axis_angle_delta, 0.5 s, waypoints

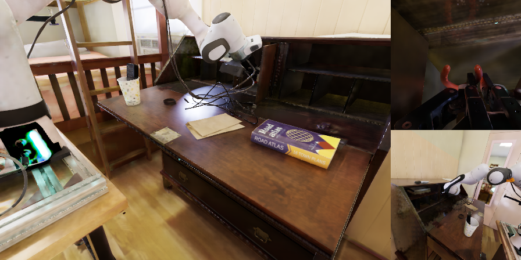R 843 -238 59, 65 -21 -73, 30 95 -1, 9. Camera -31 -639 268, 65 60 -46, 68 -74 -1

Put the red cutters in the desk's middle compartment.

position: 4.6 -0.5 -2.6; rotation: -0.07 -1.00 0.01 1.1; gripper: 0.0
